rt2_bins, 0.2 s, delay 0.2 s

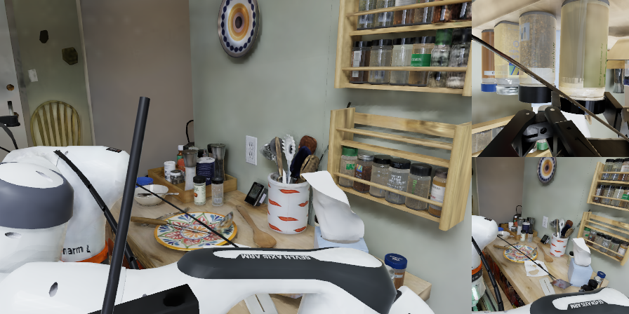R 401 -398 103, 67 69 -28, -72 70 1, 48. Camera -130 -726 542, 58 77 -26, 80 -60 0

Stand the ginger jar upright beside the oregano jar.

0 128 128 128 128 128 128 233
